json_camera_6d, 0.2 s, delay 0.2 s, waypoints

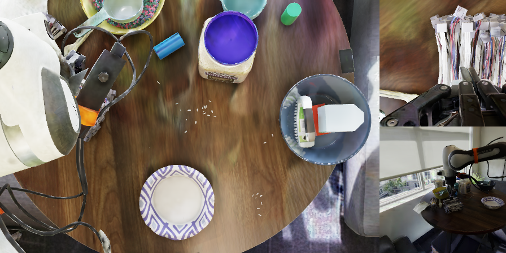R -222 -68 783, 1 6 100, -47 88 -4, 4. Camera 852, -3 -5 -100
{"arm": {"position": [-0.222, -0.068, 0.783], "rotation": [0.883, 0.469, -0.039, -0.470, 0.882, -0.043], "gripper": 0.004}}

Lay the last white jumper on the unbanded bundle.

{"arm": {"position": [-0.223, -0.069, 0.784], "rotation": [0.882, 0.467, -0.055, -0.469, 0.883, -0.030], "gripper": 0.000}}
